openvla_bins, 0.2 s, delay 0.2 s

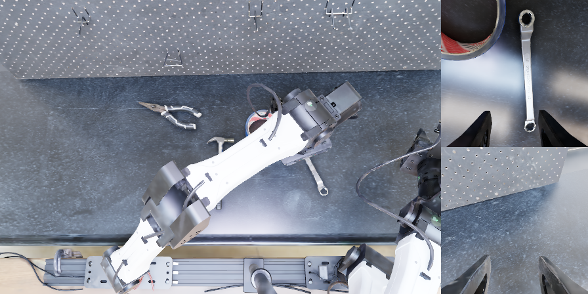R 421 -18 730, 34 -64 69, 93 34 -14, 41. L 173 5 799, 15 21 97, 94 -35 -7, 41. Camera 872, -6 -26 -96

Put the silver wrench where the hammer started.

done
